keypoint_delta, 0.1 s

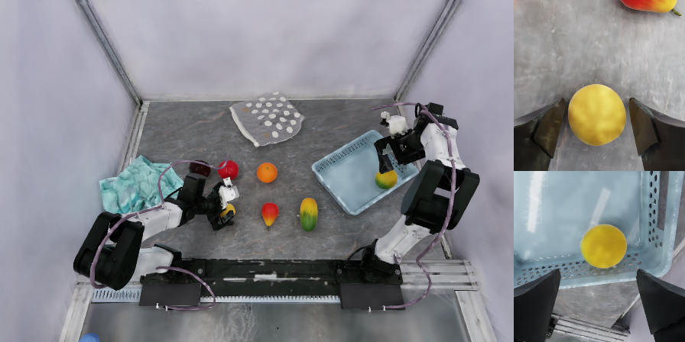R 438 819 492, -15 94 30, 93 3 37, 89. L -125 923 368, 72 65 24, 32 -1 -95, 79. Camera 950, -2 87 50, 100 3 0

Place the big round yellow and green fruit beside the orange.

R506504499500502498509499501 L501500499503498493503499503
